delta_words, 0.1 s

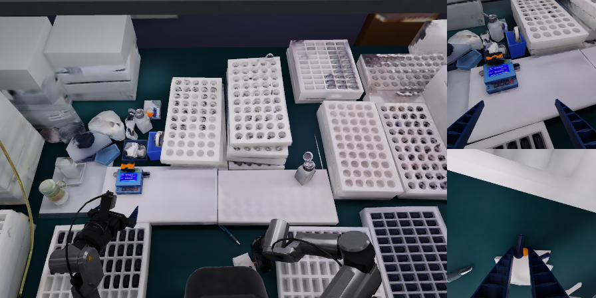R 144 1300 230, -14 99 -4, 29 0 -96, 20. L -345 1084 380, 19 57 80, 97 0 -23, 101. Camera 1302, 1 87 50, 100 -2 0

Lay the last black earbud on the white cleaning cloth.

R right 1 up 1 tipaway 0 close 7
